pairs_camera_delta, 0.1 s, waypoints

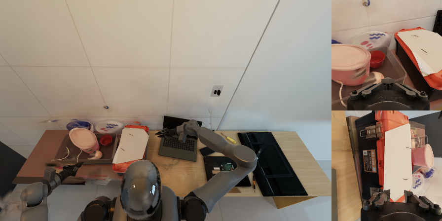R -63 189 1162, -83 23 52, -52 -65 -55, 30. L -551 346 1013, 27 -18 95, 93 29 -21, 0. Camera 1269, 3 -67 -74

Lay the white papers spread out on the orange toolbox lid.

R: position x=+10 y=+0 z=-39 rotation rx=+0.2 ry=-0.3 rz=+3.2 grip=+1 | L: position x=+0 y=+0 z=+0 rotation rx=+0.0 ry=+0.2 rz=-0.1
